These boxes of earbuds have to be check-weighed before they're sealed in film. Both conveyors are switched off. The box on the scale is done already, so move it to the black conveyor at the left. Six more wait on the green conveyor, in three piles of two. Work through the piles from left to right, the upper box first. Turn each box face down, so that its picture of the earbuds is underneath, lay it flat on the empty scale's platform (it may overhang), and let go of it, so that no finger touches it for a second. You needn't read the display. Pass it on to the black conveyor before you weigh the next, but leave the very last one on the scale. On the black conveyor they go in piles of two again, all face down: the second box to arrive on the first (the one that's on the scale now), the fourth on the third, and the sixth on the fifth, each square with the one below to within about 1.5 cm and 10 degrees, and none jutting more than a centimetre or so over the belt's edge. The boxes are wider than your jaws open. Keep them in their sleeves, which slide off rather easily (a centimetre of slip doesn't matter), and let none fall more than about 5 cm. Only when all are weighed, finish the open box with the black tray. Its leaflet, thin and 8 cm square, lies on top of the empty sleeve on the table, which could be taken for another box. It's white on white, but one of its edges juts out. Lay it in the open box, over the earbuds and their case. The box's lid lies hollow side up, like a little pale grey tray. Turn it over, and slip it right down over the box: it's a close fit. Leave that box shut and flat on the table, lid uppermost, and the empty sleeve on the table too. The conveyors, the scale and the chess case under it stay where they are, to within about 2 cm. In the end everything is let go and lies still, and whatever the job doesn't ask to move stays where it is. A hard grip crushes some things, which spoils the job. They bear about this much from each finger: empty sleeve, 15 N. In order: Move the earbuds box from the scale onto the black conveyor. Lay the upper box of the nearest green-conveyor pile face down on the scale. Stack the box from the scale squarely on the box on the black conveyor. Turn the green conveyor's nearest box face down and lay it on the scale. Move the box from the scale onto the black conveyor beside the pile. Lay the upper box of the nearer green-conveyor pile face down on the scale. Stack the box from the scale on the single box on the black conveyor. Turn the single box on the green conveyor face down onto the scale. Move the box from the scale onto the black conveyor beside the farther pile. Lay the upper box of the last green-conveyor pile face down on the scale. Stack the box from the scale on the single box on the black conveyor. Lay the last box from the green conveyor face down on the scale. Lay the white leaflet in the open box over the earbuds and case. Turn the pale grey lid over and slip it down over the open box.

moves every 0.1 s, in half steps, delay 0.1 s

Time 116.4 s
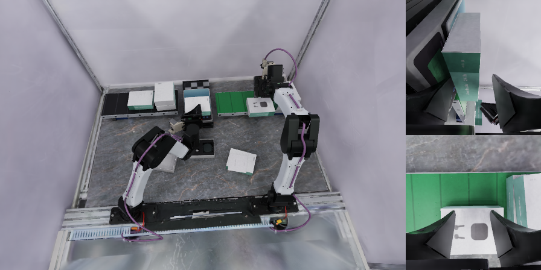C560 R574703435497568573600499505059 L493710416490505599499400504064

R500484494507492488500 L500504502500498498460
R501470490512486475500 L500508502500498498460
R502458476516480463505 L500508502500498498460
R498448462521478455505 L500504502502498498465
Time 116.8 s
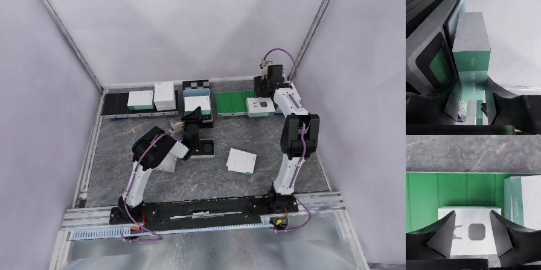C560 R576703434500568574599491508059 L493711416490505599500400505036

R495444458525476451506 L500504502502498498465
R488444463529472450500 L500504502502498498465
R490456465529472450500 L500504502
R494468464529472450500 L500504502
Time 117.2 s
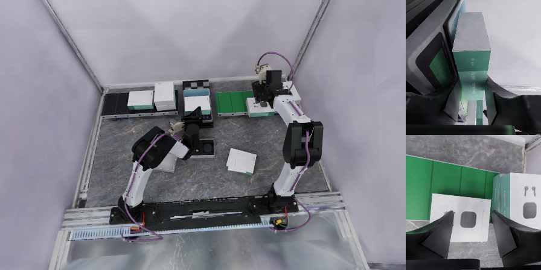C560 R576698428505560580593469518065 L493711416490505599500400505036

R495474460527474450500 L502484502
R493470459529472450500 L502464500
R490466467529474456506 L500434500
R492466471529478460506 L496406498
